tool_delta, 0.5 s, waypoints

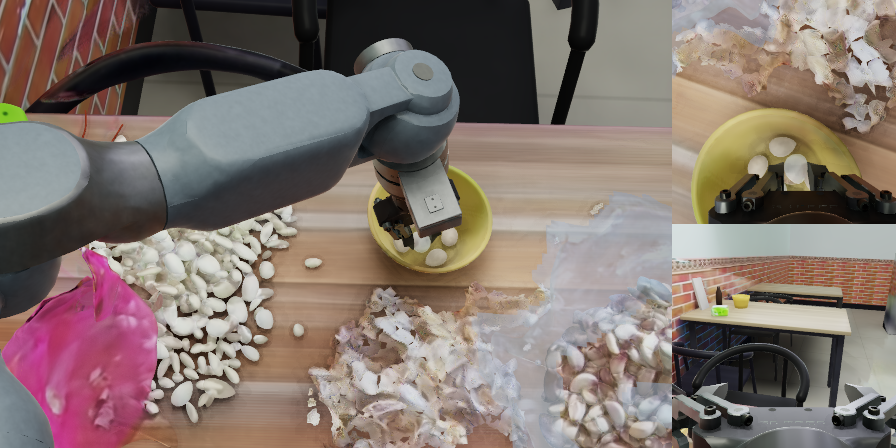R 412 636 265, -15 24 96, 99 -2 16, 103. L 102 900 452, 14 99 5, -95 15 -29, 22. Camera 945, 0 88 47, 100 0 0

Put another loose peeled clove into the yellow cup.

L501499500500500500518
